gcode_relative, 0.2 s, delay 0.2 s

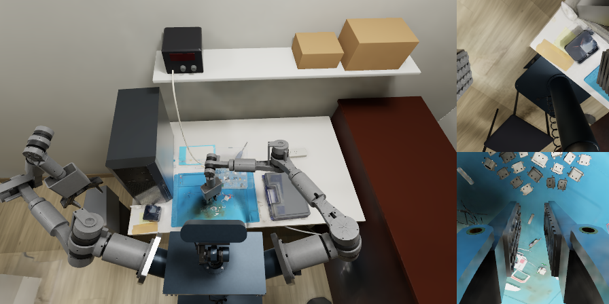R 313 39 2, 0 0 -100, 56 -83 0, 17. L 199 502 325, -4 -3 -100, 68 -73 0, 81. Camera -134 -25 1243, 51 -1 -86, 0 -100 2

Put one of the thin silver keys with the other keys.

T1 G91 G1 X-0.7 Y1.1 Z-0.3 A0.0 B0.0 C0.0 S9.8
